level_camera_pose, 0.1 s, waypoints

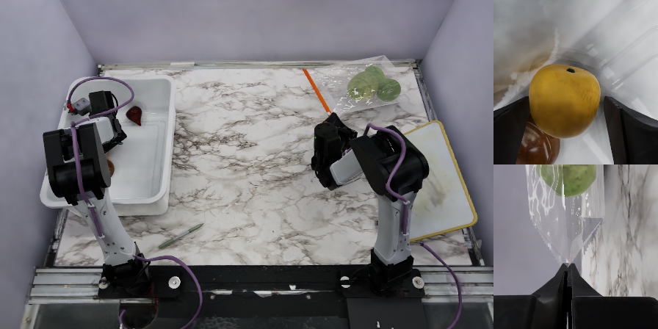R 249 881 659, 51 19 84, -1 98 -22, 2. L -464 940 601, -59 73 33, 61 13 78, 76. Camera 970, -1 87 50, 100 2 0
R562720415551519584499598478002 L384735400441573533561513578076

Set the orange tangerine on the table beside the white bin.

R562720415551520584498598478000 L384735401441573535561512578076
